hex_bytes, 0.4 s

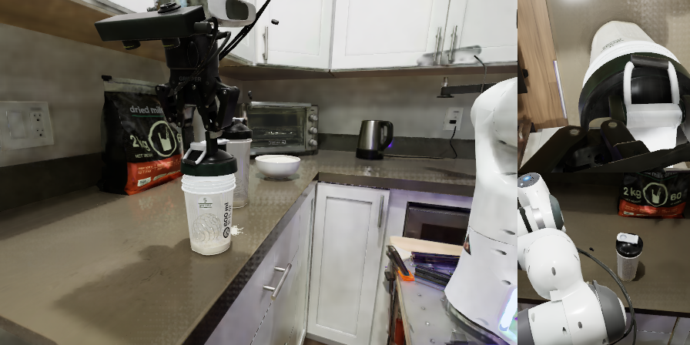R -93 57 429, 1 99 15, -90 -5 44, 42. Camera 245, 0 23 97, 100 -1 0

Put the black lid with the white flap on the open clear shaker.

80F7FC88F806807805FA6
